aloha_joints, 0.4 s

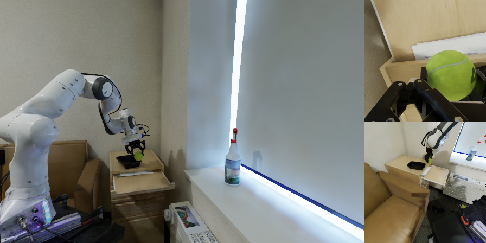R joints 1 46 11 -89 -31 145 -1, 746 116 105, 24 -13 -96, -50 84 -24, 64. Camera -388 -814 520, 88 46 -12, 46 -89 1
[0.018, 0.809, 0.197, -1.562, -0.549, 2.537, -0.019, 0.73]

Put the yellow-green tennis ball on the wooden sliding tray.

[-0.278, 0.758, 0.342, -1.813, -0.374, 2.586, -0.300, 0.27]
